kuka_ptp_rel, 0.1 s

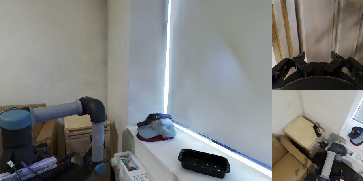R joints -200 -3 95 -223 -24 44, 643 151 -151, 56 77 -31, -18 -25 -95, 85. Camera -382 -807 506, 88 45 -13, 46 -89 2

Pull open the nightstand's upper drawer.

PTP_REL {A1 0.63, A2 0.23, A3 -0.85, A4 -0.35, A5 -0.43, A6 1.07}
GRIP(84.8)
